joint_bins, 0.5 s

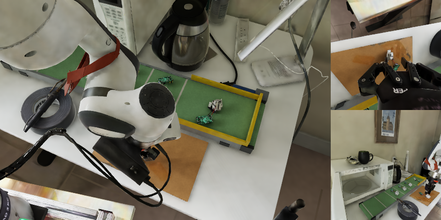R joints -33 10 -13 -154 40 152 -62, 264 -241 52, 10 26 -96, 36 89 28, 50. Camera -52 -413 818, 51 12 -85, 23 -97 0

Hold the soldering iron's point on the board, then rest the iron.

152 101 148 105 94 139 193 133
